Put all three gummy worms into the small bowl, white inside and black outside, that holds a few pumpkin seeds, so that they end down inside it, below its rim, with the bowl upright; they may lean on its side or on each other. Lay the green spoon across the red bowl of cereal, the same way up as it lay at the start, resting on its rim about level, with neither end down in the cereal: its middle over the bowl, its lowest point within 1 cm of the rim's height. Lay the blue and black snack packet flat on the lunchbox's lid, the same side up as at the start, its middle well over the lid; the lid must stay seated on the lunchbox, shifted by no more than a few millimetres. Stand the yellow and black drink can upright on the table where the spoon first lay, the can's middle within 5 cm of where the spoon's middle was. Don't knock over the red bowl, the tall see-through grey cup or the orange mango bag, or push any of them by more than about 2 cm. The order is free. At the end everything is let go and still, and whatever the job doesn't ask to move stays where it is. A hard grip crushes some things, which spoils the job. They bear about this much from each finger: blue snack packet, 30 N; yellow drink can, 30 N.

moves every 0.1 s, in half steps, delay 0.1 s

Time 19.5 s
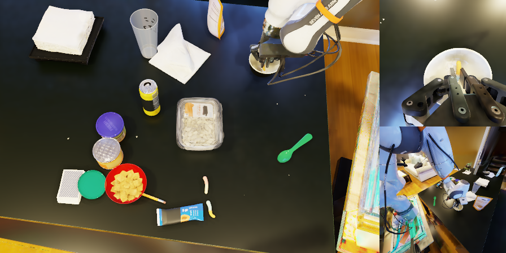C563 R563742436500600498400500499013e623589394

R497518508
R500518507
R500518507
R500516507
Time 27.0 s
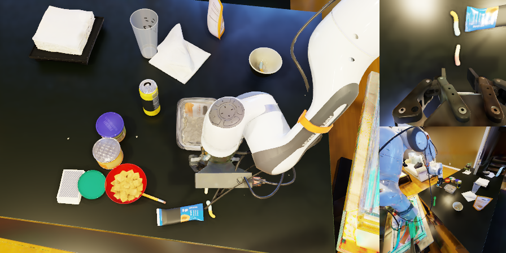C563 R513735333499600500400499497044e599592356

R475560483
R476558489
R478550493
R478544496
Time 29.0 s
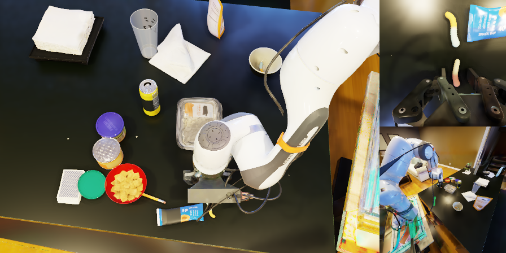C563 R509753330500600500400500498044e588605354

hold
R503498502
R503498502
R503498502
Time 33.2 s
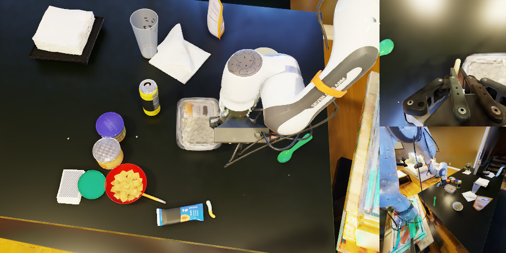C563 R527728362503600501400503500011e611582363

R519472573498494506490
R523472581498492506490
R515474569499492504490
R517474573501492506490
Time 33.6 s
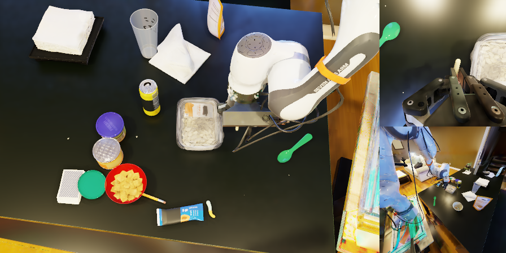C563 R533727373503600500400503500011e615580365

R517474573501494506490
R521474581500494507490
R515474569500494507490
R517474573500494507490
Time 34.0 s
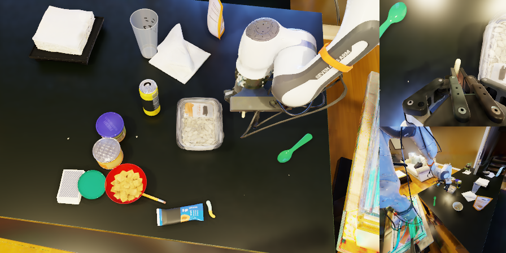C563 R539727384502600500400502500011e618579367

R517474576501492506490
R521474584499492504490
R513474571501492506490
R515474575501494506490
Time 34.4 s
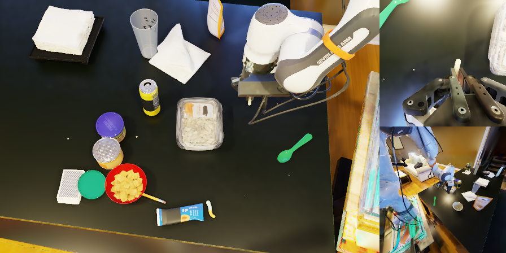C563 R544726394502600500400502500011e621578370

R517474579501494506490
R521474587501492506490
R514476574501492506490
R516478578501492506490
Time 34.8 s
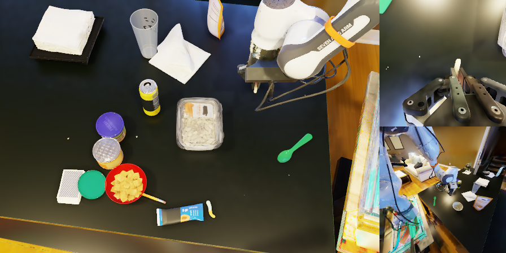C563 R550725405502600500400502500011e624577372

R517480579499494504490
R521482587499494504490
R514482577501494506490
R512490580501492506490
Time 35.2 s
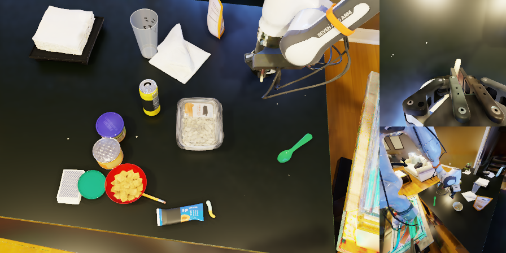C563 R556725416502600500400502501011e626577374

R509498583501492506490
R512506590501492506490
R511526594501492506490
R508542595499492504490
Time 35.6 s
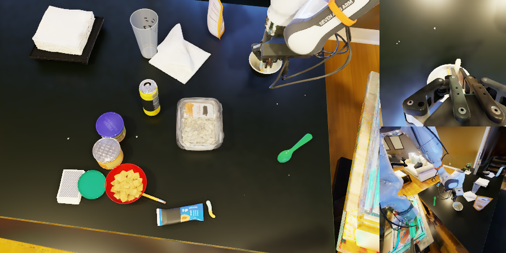C563 R562726425502600500400502500011e627578377

R494538574499494504490
R484550561499494504490
R477556550501492506490
R474552543502492504490
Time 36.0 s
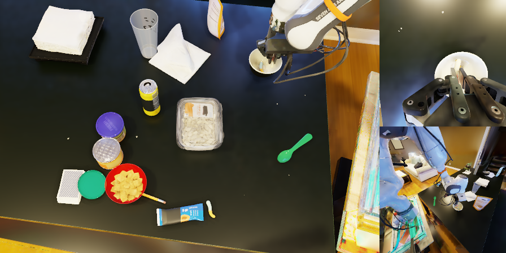C563 R567733433502600499400502501011e625581383

R472550539502492504490
R472544536502492504490
R470538532502492504490
R468532531502492504490
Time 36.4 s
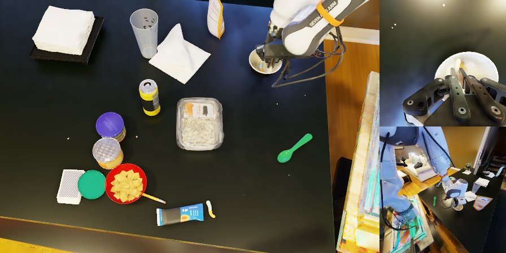C563 R567740435501600499400501501011e621586388

R470526530502492504490
R470518530503492502490
R470514530503490502490
R471514528503490502490
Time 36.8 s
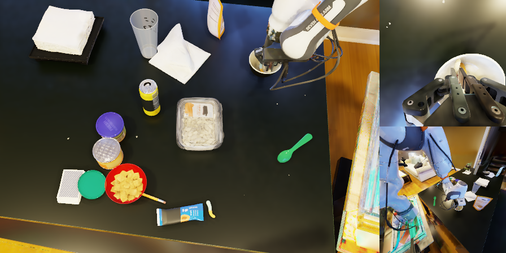C563 R567745435501600499400501501011e619588390

R471518528503490502490
R471520528503492502490
R471520528502492504490
R471520528502492504490
R471520528502492504490
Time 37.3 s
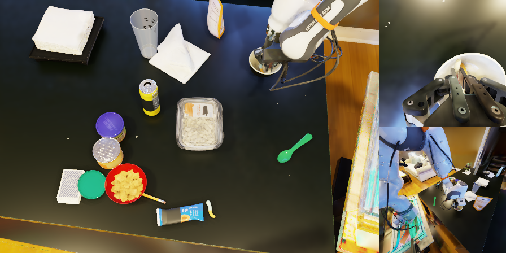C563 R567745435502600499400502501011e619589390

R471518528502492504490
R471516528502492504490
R471516528502492504490
R471516528502492504490
R471516528502492504490
R471516528502492504490
R471516528502492504490
R471516528502492504490
R471516528502492504490
R471516528502492504490
R500500500500500500490
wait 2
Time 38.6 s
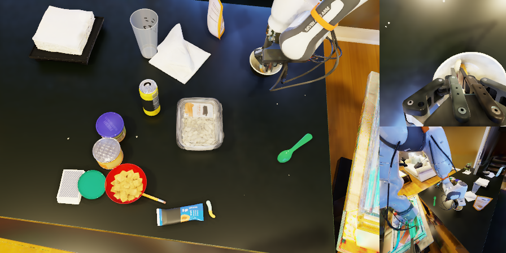C563 R567746435502600498400502501011e619589390

R495496504
R487494507
R485492509
R485492509
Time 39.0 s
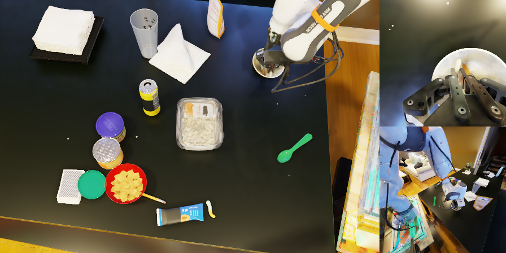C563 R569746434503600498400503501011e619589390

R487494507
R488496506
R493500502
hold
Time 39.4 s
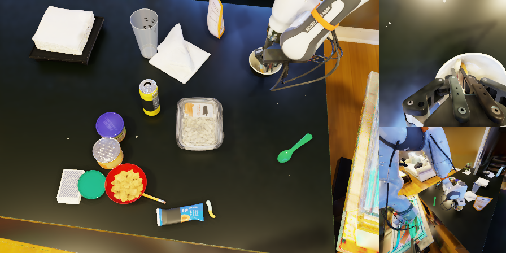C563 R567745435501600499400501501011e619589390

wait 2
R496502505
R493502510500496500490
R489500514
R489502514500494500490
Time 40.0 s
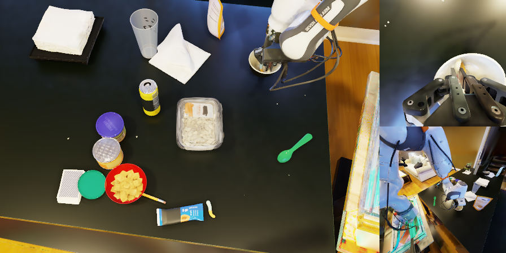C563 R566745435501600499400501501011e619589390

R489502517500492500490
R489502517500492500490
R495502514500492500490
R498504509498492499490
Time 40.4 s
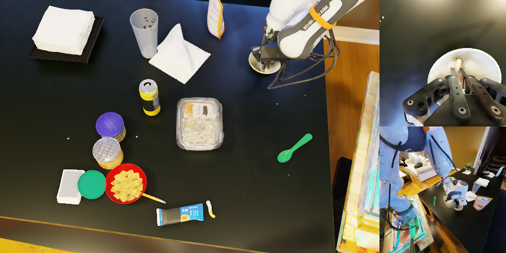C563 R564744437500600500400500500011e618589390

R501504506498492499490
R502504504498494499490
R504504505498494499490
R504502505498494499490
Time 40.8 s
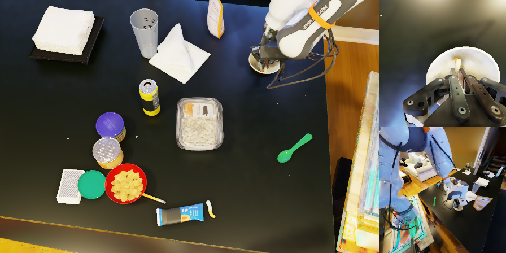C563 R564745438500600500400500500011e618589391

R504502505
R502502504
hold
hold
